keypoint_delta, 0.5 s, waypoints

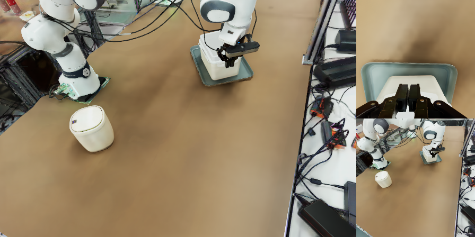R 149 636 846, -6 97 22, -98 -1 -21, 1. Camera 743, -9 75 65, 99 12 0

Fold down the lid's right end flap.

R495513509502502494502502494
